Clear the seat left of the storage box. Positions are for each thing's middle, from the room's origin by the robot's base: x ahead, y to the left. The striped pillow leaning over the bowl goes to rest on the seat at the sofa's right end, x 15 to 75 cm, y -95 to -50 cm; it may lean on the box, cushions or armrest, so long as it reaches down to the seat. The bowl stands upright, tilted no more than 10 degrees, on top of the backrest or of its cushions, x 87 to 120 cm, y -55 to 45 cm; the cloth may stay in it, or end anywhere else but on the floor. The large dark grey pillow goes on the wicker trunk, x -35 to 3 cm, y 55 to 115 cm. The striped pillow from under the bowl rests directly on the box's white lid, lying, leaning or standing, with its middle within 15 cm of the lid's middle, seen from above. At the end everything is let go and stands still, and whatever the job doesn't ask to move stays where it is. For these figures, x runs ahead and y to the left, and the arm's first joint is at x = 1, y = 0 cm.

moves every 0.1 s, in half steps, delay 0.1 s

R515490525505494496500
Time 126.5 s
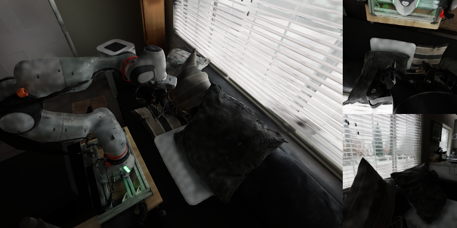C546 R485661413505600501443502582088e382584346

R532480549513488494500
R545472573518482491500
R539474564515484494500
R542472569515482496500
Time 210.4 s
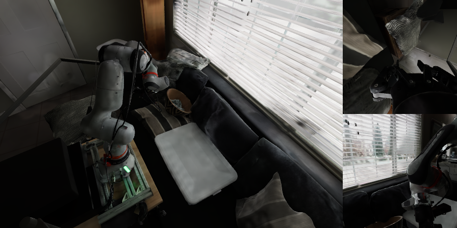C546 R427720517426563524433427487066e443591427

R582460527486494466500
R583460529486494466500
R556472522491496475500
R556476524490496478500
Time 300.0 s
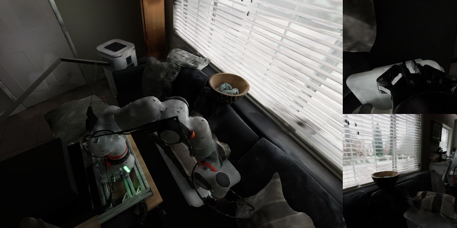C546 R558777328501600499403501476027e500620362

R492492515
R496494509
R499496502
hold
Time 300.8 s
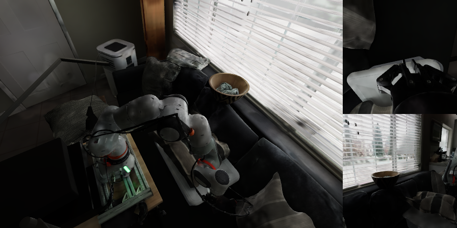C546 R557776331500600500403500476027e500618363

R501504496
R501504496
R501504496
R501504496
R503504495
R503504495
R503504497
R503504497
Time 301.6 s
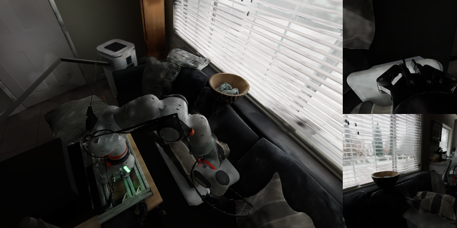C546 R556776330500600501403500476027e500618363

R503504497
R503504497
R503504497
R498504499
R492502502
R487502504
R481502507
R481502507
R481502507
R489484497
R498466486
R499424488
R500384492
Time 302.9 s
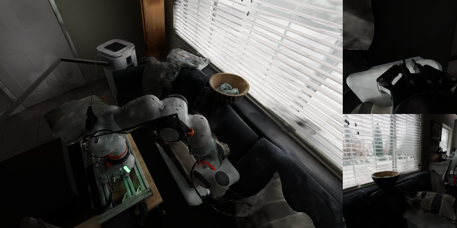C546 R556775329500600500403500477027e499616363

R498352501
R493334510
R484330517
R478332519
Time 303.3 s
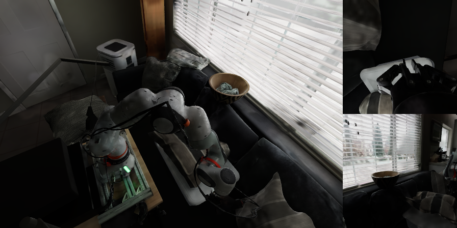C546 R560756327501600501403501477027e493605365

R474338520
R474342518e402392513
R473386516e422418505
R473428514
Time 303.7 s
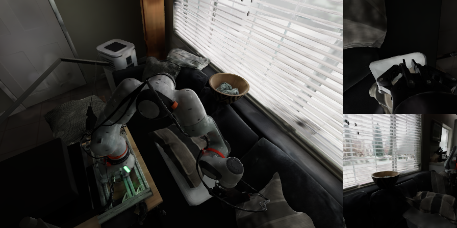C546 R560735329500600501403501477027e484593368

R472464510
R475486507
R480492503
R488490503
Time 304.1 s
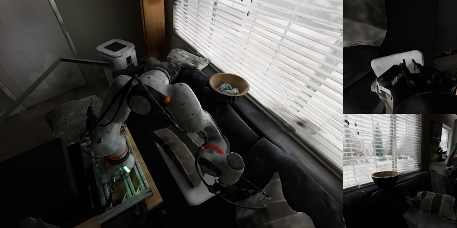C546 R558732329499600501403500477027e480588368

R497488503
R501488502
R502492499
R503498497
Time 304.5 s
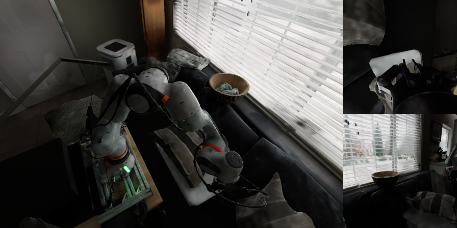C546 R557731330499600501403500476027e478587368

R503502497
R503504497
R503504497
R504504499
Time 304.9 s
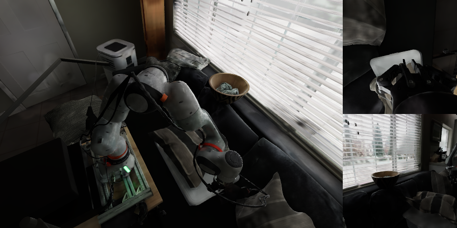C546 R557730330500600500403500476027e478587368

R504504499
R502504499
R502504499
R502504499
R502504499
R502504499
R501504498
R501504498
R501504498
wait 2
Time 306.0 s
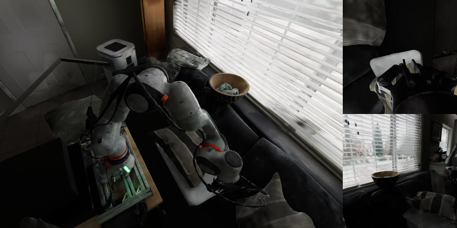C546 R557731330500600500403500476027e478587368

hold
hold
hold
R496454507500500500514
R487408514500500500514
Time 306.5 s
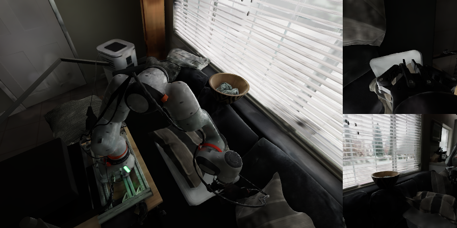C546 R557731330500600500403500476029e477586369

R472366526500500500526
R454340544502500501517
R448372544507502502524
R425384560507502502518
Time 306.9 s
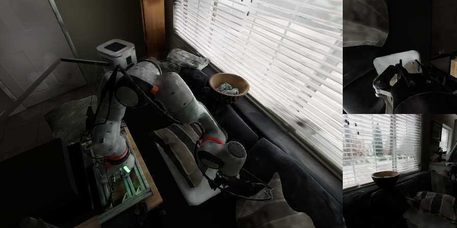C546 R558713331501600497403501476056e468580369

R409392569507502504509
R393396586505500505507
R382394599507500502506
R402420579507500502511
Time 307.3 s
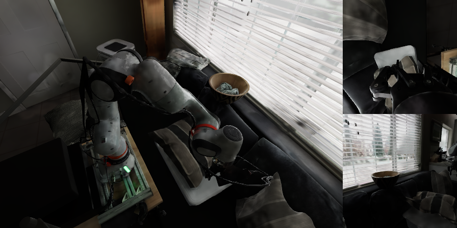C546 R549700340500600496403499476071e452572368

R406434572507500502506
R411444567507500502505
R411446568
R427456558
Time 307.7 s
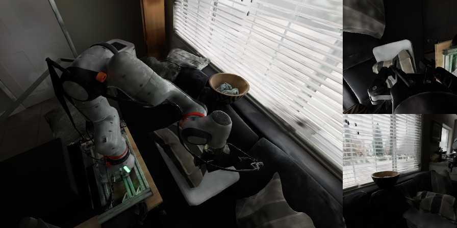C546 R539691349500600498403500477077e436568365

R425454558502500501505
R421452559502500501505
R418450562502498501505
R427454551
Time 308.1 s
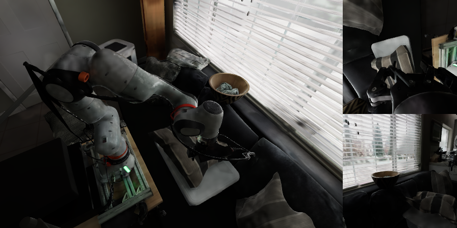C546 R532686357500600499403500477082e425567364

R431458544502498501506
R435464537502500501506
R441468533501500502505
R446474530
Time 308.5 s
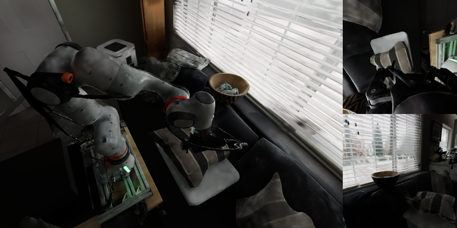C546 R526680363501600500403501477088e415568362

R451476524
R456480521
R459484516
R463484515
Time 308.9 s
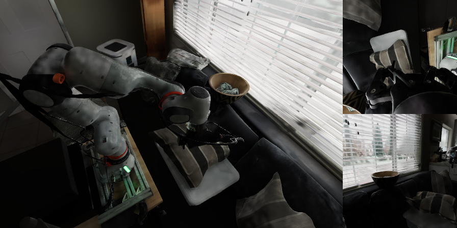C546 R523678366501600500403501477088e410569362

R463486515
R463486515
R466488512
R469490509
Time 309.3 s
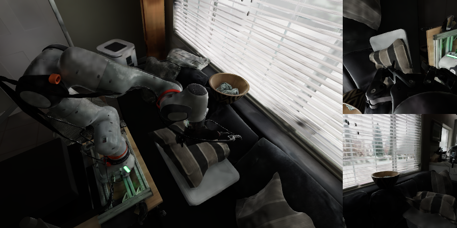C546 R521676367501600500403501477088e408569361

R472494506
R474496503
R476496503
R480496502
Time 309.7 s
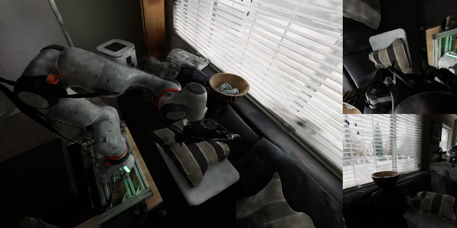C546 R520676368501600500403500477088e406570361

R486496502
R492498500
hold
hold
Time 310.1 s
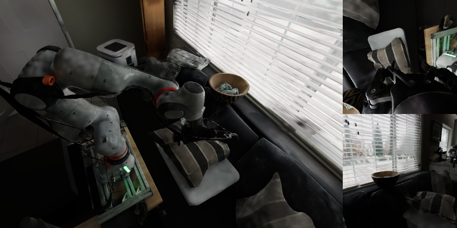C546 R518675368500600500403500476088e404570361

hold
R503500497
R503500497
R503500497
R503500497
R503500497
R503500497
R503500497
R504500499
R504500499
R504500499
R504500499
R504500499
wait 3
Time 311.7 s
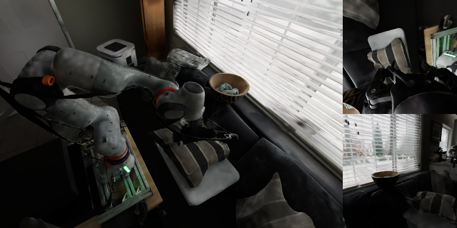C546 R518675368500600499403500477088e404570361

hold
hold
hold
hold
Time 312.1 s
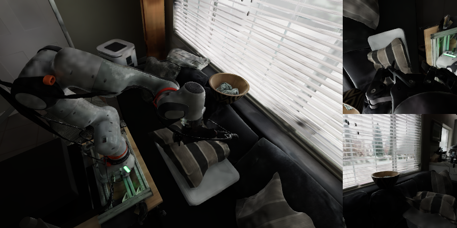C546 R518676368500600499403500477088e404570361

hold
hold
hold
hold
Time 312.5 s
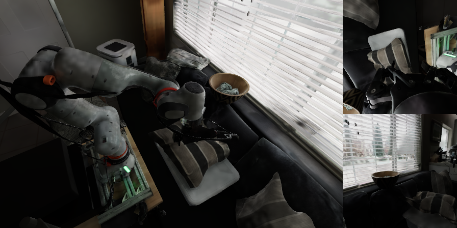C546 R518675368500600499403500476088e404570361

hold
hold
hold
hold
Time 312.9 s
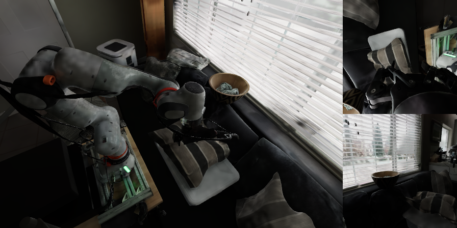C546 R518675368500600499403500476088e404570361

hold
hold
hold
hold
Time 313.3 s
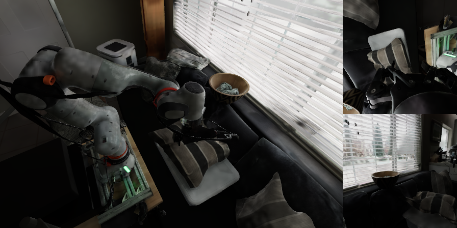C546 R518675368500600499403500476088e404570361

done
